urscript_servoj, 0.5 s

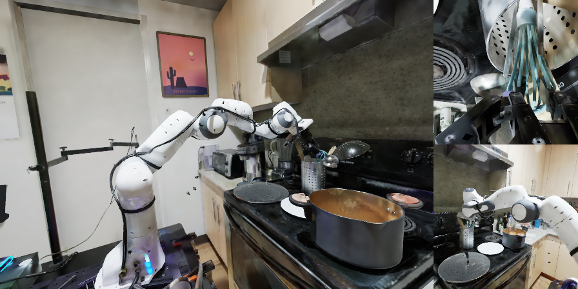R joints 2 47 -6 -57 -23 131 67, 879 -95 215, 46 -37 -81, 81 55 20, 26. Camera 12 -668 395, 43 90 -9, 90 -43 -7
servoj([0.0298, 0.8147, -0.1021, -0.9897, -0.4013, 2.2830, 1.1776])
rq_move(180)

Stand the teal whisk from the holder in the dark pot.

servoj([-0.0755, 0.7042, -0.0316, -1.0759, -0.3143, 2.4178, 0.9301])
rq_move(255)
